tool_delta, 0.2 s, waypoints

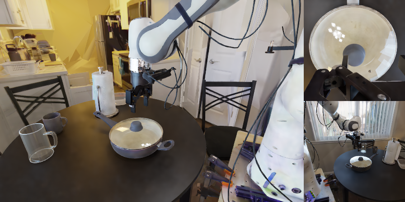R -55 299 590, -4 100 -1, -58 -4 -82, 81. Camera 527, 0 41 91, 100 1 0

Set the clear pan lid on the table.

R475486521500498498501
